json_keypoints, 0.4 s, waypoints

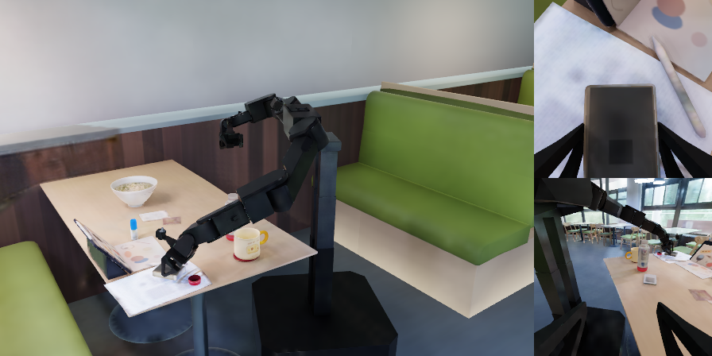R 374 -318 228, -16 99 -2, 99 16 0, 70. L 632 489 42, 51 -25 -83, -43 -90 1, 69. Base. Camera 474 1933 879, -11 -93 -34, -99 11 0
{"right": {"points": [393.6, -436.1, 230.4, 329.3, -325.1, 227.8, 418.6, -310.3, 227.6]}, "left": {"points": [571.5, 519.1, 141.5, 613.0, 449.3, 42.7, 651.5, 529.1, 42.2]}, "base": [0.0, 0.0, 0.000]}

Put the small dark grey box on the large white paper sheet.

{"right": {"points": [393.4, -435.9, 230.4, 328.3, -325.1, 227.8, 419.3, -310.0, 227.6]}, "left": {"points": [572.3, 518.3, 134.1, 617.1, 454.5, 35.4, 649.5, 521.8, 34.9]}}
